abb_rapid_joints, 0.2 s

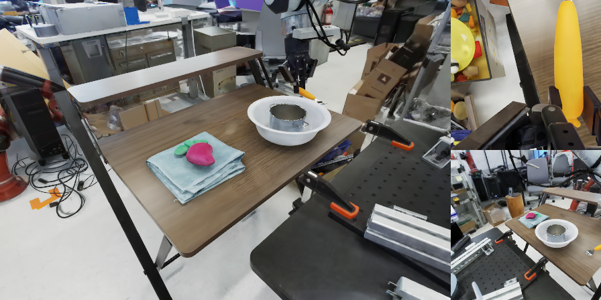R joints -12 63 -11 -65 9 109 -7, 633 -224 45, -31 9 -95, 29 96 0, 20. Camera 181 468 372, 63 -51 -59, -64 -77 -2
MoveAbsJ [-12.3,63.0,-10.8,-64.6,9.3,109.0,-6.6], vmax, fine, tool0;
g_MoveTo 20.3;

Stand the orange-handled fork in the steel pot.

MoveAbsJ [-11.6,55.7,-11.2,-69.0,8.4,104.8,-6.4], vmax, fine, tool0;
g_MoveTo 0.0;
